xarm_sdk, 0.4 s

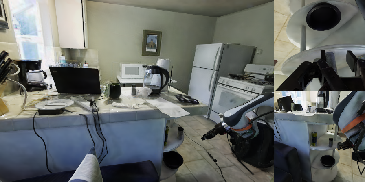R 492 -189 -231, 58 27 -77, -32 94 9, 43. Camera 44 669 337, 82 -50 -28, -51 -86 5
arm.set_servo_cartesian([492.2, -189.0, -231.0, 173.2, 39.4, -165.4])
arm.set_gripper_position(413)

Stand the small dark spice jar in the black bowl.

arm.set_servo_cartesian([578.2, -162.8, -243.1, 179.0, 56.9, -149.2])
arm.set_gripper_position(409)
